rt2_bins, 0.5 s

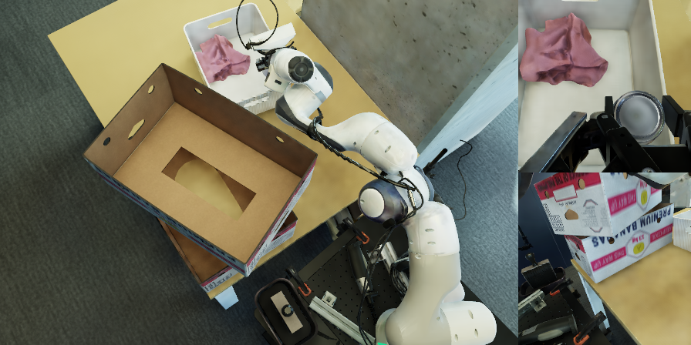R 920 -218 252, 63 -23 -74, -27 -96 7, 50. Camera 241 366 1509, 28 -22 -93, -61 -79 1

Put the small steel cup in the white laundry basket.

0 126 127 100 128 131 127 226
